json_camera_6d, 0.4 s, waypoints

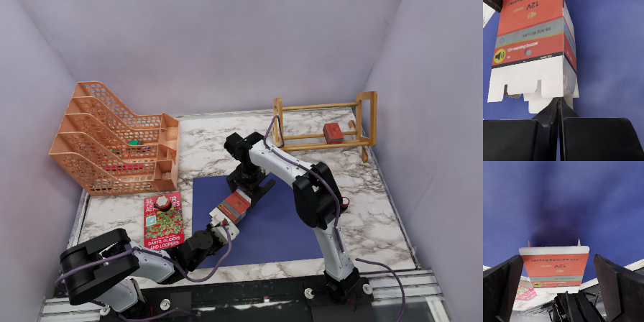R 10 121 962, 4 59 81, 74 53 -42, 87. L -69 235 943, 54 -36 76, 65 75 -11, 0. Camera 934, -2 -56 -83
{"right": {"position": [0.010, 0.121, 0.962], "rotation": [0.674, -0.612, 0.413, 0.738, 0.531, -0.416], "gripper": 0.087}, "left": {"position": [-0.069, 0.235, 0.943], "rotation": [0.533, -0.555, -0.639, 0.654, 0.749, -0.105], "gripper": 0.000}}

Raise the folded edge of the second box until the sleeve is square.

{"right": {"position": [0.006, 0.115, 0.965], "rotation": [0.674, -0.616, 0.408, 0.738, 0.538, -0.407], "gripper": 0.088}, "left": {"position": [-0.083, 0.258, 0.956], "rotation": [0.613, -0.561, -0.557, 0.615, 0.781, -0.109], "gripper": 0.000}}
